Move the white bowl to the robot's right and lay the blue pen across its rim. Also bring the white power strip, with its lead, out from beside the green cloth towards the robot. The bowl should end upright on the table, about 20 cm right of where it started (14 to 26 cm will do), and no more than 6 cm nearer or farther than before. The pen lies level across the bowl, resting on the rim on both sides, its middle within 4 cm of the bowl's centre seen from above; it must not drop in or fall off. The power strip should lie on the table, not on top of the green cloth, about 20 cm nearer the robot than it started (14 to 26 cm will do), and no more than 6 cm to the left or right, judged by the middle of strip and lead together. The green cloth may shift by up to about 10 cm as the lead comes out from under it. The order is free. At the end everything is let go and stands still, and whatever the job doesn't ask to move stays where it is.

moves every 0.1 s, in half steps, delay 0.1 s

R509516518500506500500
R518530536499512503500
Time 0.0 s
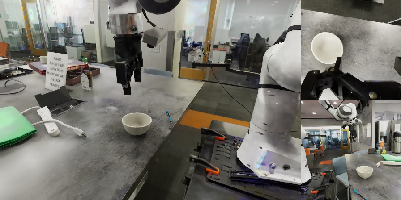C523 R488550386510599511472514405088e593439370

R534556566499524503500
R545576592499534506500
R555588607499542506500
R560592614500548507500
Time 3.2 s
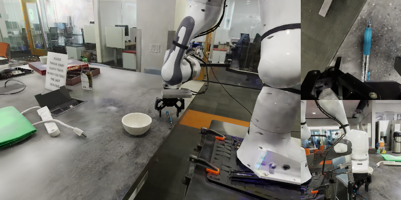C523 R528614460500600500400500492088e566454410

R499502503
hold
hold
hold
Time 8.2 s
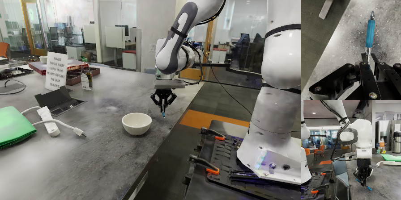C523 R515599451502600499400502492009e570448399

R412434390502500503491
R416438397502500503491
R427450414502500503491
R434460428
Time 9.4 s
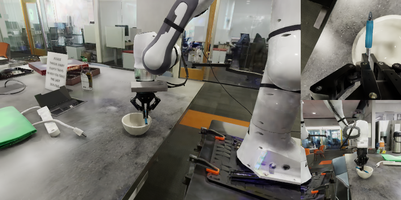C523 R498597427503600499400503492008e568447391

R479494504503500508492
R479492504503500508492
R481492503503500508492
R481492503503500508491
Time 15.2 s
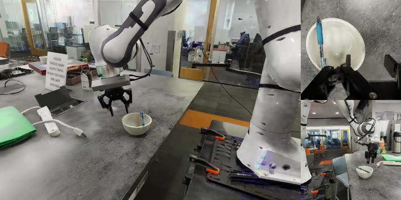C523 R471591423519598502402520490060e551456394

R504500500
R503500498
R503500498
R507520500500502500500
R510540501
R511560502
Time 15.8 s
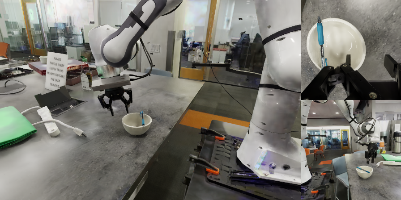C523 R472592423520598502403520491060e551457394

R508574505499502503500
R500574504
R496566505
R492548505
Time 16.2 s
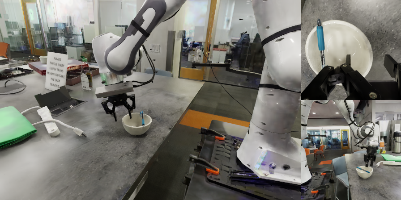C523 R475600423521598501403521492060e549458395

R489530505
R486520504500500504460
R486516504500500504460
R486514504500500504460
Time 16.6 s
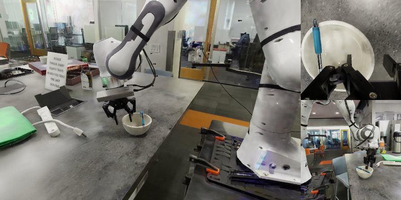C523 R475602423521598501403521492052e548459395

R486514504500500504460
R489514502501500502462
R492512503501500502472
R494508502500500500481
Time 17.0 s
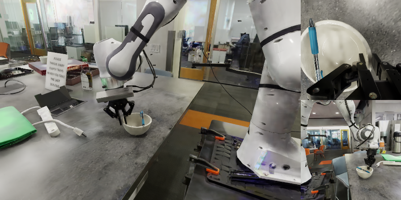C523 R474603424520598502402520492009e547460396

R494504502500500500491
R495502503500500500493
R497502502500500500493
R497502502500500500493
R498504501
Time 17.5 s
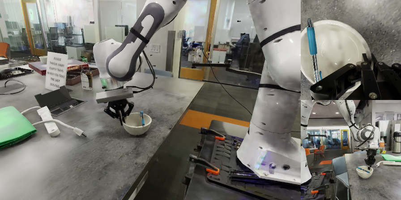C523 R474603424519598502402519492007e547460396

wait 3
R503492508
R505480516
R515468538
R526458559
R539458582
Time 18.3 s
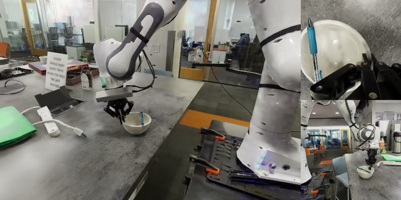C523 R473602427519598502402519493007e547460397

R549456594
R556460597
R558464596498496497493
R557466592498494497493
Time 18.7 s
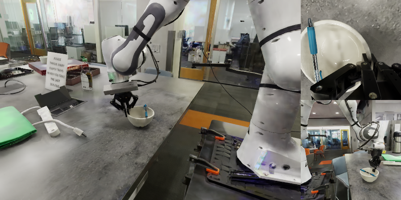C523 R479601443518598503402518494007e550460401

R554468591496494498493
R553472589496494498493
R550476589496496498493
R545482580496496498493
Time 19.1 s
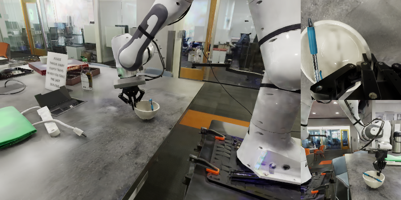C523 R486599459518598503402518494007e552461405

R541490574495496496493
R530502554495496496493
R522512538495496496493
R513516520495494496493
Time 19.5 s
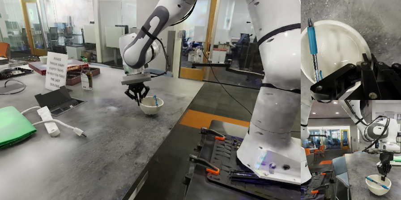C523 R490600468518598503402518494007e553462409

R508514509496494498493
R504510502497494499493
R502506503
R504504502
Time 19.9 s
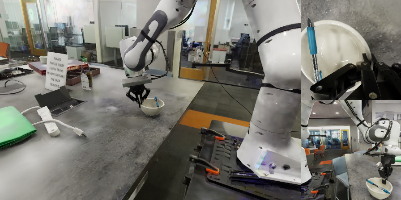C523 R491603470519598502402520494007e552464411

R504504502
R504504502
R504504502
R504504502
R504504502
R504504502
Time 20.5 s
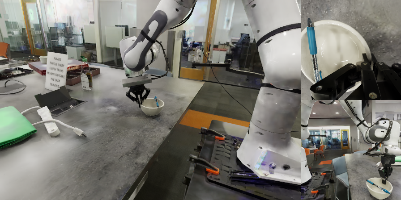C523 R491603470519598502402520493007e552464411

R504504502
R504504502498498501521
R503504501498498501521
R503504501498498501520
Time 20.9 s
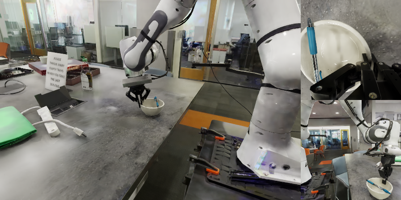C523 R491603470519598502402520492013e551464411

R503498501497500499511
R499492498
R498488497
R498490494
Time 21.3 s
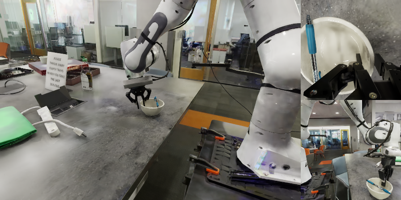C523 R492604471519598502402519491028e551465412

R500492493
R502492492
R503494491
R503494493
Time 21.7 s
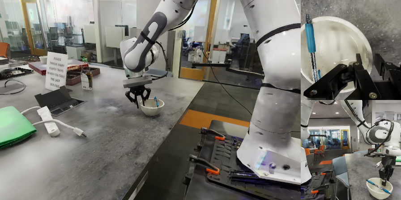C523 R492604471520598502402520491028e551465411

R503494493
R497468495500500500505
R491442497501500502505
R466412477499492503515
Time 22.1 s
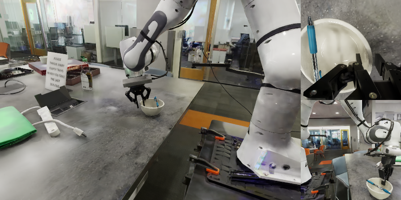C523 R491602471520598501402520492034e552463410

R444394458500482504511
R419416424501464509516
R404446400502450511507
R402478389503440512513
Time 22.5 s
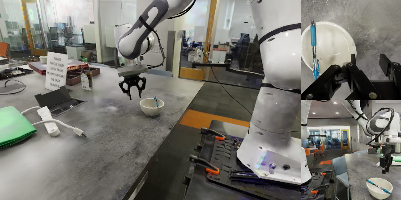C523 R480587463515599503404515478052e554459405

R410498391503434512506
R416504404504432514511
R421504415505430516506
R421502418506432517510
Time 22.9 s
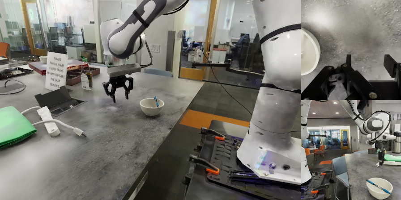C523 R465586445507600505415509448064e553457401

R417500416506432517505
R409502407506432517510
R401506399506432517505
R399516403506430517511
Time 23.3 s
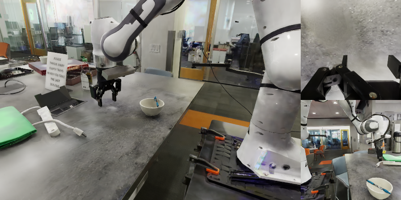C523 R452584430497600507437503422076e551458398

R399526411506430517506
R406540428505430518513
R410550442505430518509
R425560465504438517507
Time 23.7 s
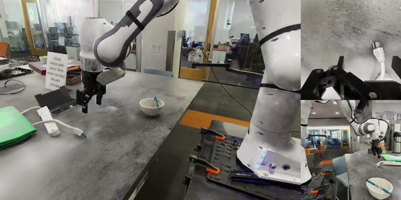C523 R440586416487599505468500405088e548460398

R440566481503446515500
R457552497500464512500
R469536503501480509500
R476522506503490508500
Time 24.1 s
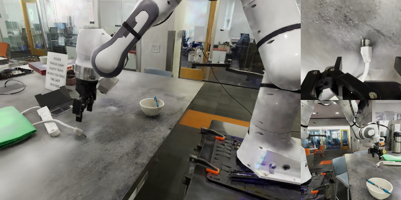C523 R435592414483598501488499401088e545464400

R478512502503494508500
R481510500502494506500
R483512499502496506500
R487512501
